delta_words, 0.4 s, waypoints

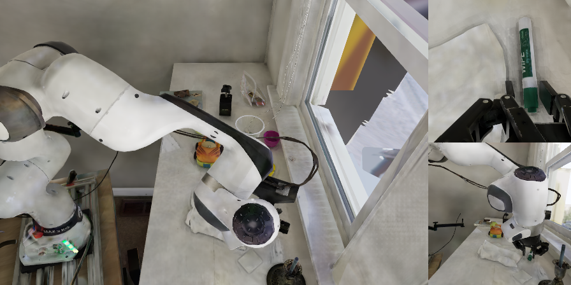R 138 720 421, 21 83 52, 92 2 -40, 36. Camera 742, 0 71 70, 100 0 0

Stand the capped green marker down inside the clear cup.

R right 8 down 7 away 2 ccw 1 tipright 1 close 1
